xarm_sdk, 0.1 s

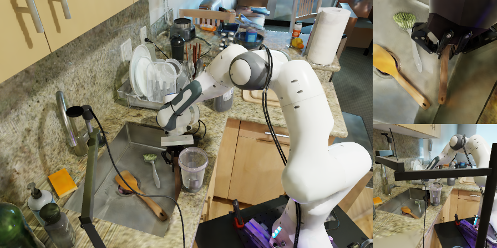R 461 269 50, -41 9 -91, -26 -96 2, 27. Camera -304 493 961, 73 -26 -63, -33 -94 0
arm.set_servo_cartesian([461.3, 269.5, 50.1, 178.6, 25.1, -15.9])
arm.set_gripper_position(275)

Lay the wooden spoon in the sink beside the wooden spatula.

arm.set_servo_cartesian([463.8, 288.4, 27.0, 180.1, 24.6, -15.8])
arm.set_gripper_position(2)
